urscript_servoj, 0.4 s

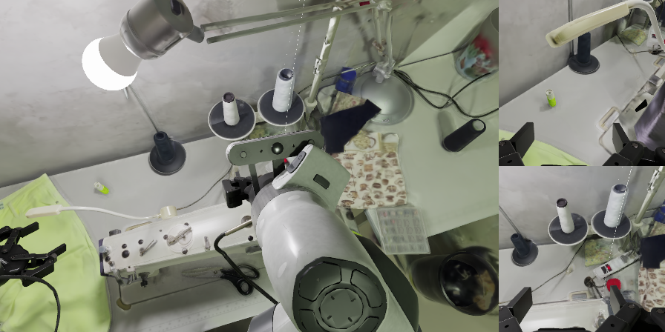R joints -1 -47 34 -156 7 147 29, 414 -105 309, 62 -5 -78, -8 -100 0, 88. L joints -52 -49 87 -159 -5 162 86, 455 374 118, 52 -59 -62, -73 -68 4, 88. Camera 226 -30 831, 37 -9 -93, -25 -97 0
servoj([-0.0236, -0.8184, 0.5901, -2.7209, 0.1248, 2.5729, 0.5081]) # right
rq_move(1) # right
servoj([-0.9116, -0.8617, 1.5235, -2.7682, -0.0867, 2.8280, 1.4939]) # left
rq_move(2) # left

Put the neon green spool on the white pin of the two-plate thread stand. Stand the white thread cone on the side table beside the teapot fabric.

servoj([-0.2611, -0.6828, 0.8402, -2.6869, 0.0385, 2.8179, 0.6799]) # right
rq_move(27) # right
servoj([-1.1656, -1.0161, 1.7952, -2.5428, -0.0062, 2.6653, 1.7050]) # left
rq_move(14) # left
